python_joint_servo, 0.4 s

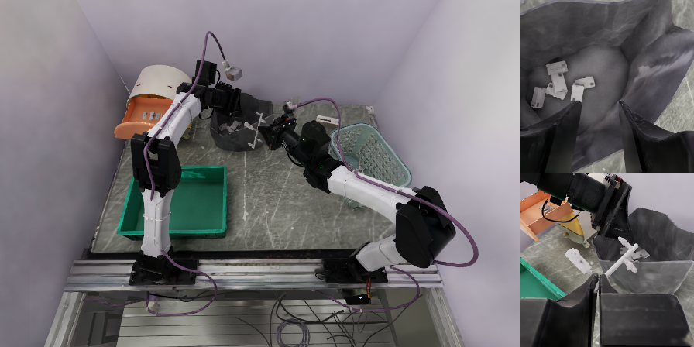R joints 37 86 55 31 -3 10, 378 1 282, 76 64 -1, 63 -75 -17, 5. L joints -14 130 122 -36 26 8, 545 91 183, 52 -60 -61, -62 -76 21, 42. Camera -125 37 852, 51 -4 -86, -1 -100 4
right.servo_j([0.654, 1.500, 0.959, 0.535, -0.052, 0.178])
right.gripper.move(0.005)
left.servo_j([-0.243, 2.261, 2.134, -0.630, 0.461, 0.133])
left.gripper.move(0.042)

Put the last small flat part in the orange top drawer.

right.gripper.move(0.000)
left.servo_j([-0.160, 2.060, 2.198, -1.106, 0.836, -0.173])
left.gripper.move(0.043)
